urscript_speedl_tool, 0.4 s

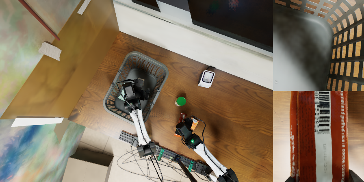R 318 1294 -85, -3 95 30, 93 14 -34, 39. L 39 1149 172, 38 78 50, 92 -26 -28, 89. Camera 1390, 0 99 14, 100 0 0

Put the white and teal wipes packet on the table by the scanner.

speedl(in_tool([0.008, -0.017, 0.082, -0.19, 0.06, -0.10]), a=5) # right
rq_move(160) # right
speedl(in_tool([-0.060, -0.089, 0.081, 0.29, -0.26, 0.27]), a=5) # left
rq_move(17) # left
